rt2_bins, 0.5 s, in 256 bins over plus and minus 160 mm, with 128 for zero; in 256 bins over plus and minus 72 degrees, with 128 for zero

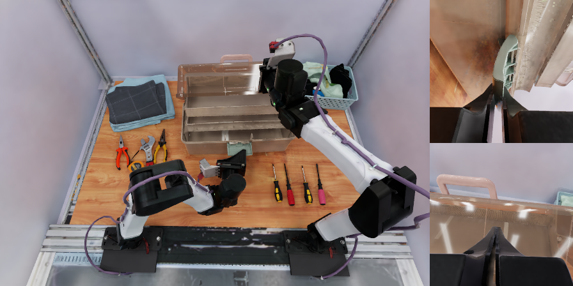R 453 -121 327, 97 18 -15, 18 -98 0, 0. L 283 -66 105, 99 -8 -12, 12 0 99, 8. Camera -114 12 854, 50 2 -86, 2 -100 -2

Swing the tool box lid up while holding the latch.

0 167 134 145 128 132 127 255 130 130 128 129 128 128 255
